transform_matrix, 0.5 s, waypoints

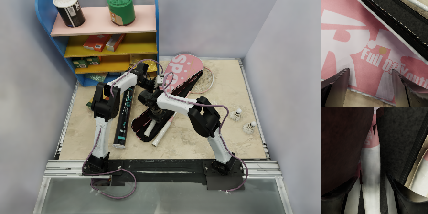R 269 41 26, 24 -8 -97, -46 -88 -4, 34. L 425 25 47, -2 -78 -62, -100 1 3, 60. Camera -166 10 954, 49 0 -87, 1 -100 0
right matrix: 0.853 -0.464 0.239 0.269 -0.459 -0.885 -0.082 0.041 0.249 -0.040 -0.968 0.026; gripper: 0.034
left matrix: 0.015 -1.000 -0.025 0.425 -0.620 0.010 -0.784 0.025 0.784 0.028 -0.620 0.047; gripper: 0.060

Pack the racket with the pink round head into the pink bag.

right matrix: 0.849 -0.464 0.252 0.252 -0.459 -0.885 -0.081 0.050 0.260 -0.047 -0.964 0.076
left matrix: 0.031 -0.999 -0.039 0.420 -0.650 0.009 -0.759 0.029 0.759 0.049 -0.649 0.037
